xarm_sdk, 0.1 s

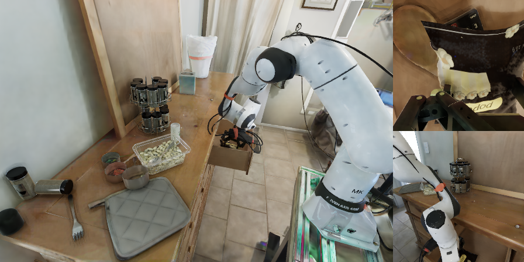R 468 -344 -198, 25 1 -97, 94 23 24, 76. Camera 234 599 505, 38 -76 -53, -88 -47 5
arm.set_servo_cartesian([467.8, -344.3, -198.5, 165.9, 2.8, 102.8])
arm.set_gripper_position(734)

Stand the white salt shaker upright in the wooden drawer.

arm.set_servo_cartesian([467.6, -342.6, -196.5, 165.9, 2.8, 102.7])
arm.set_gripper_position(735)
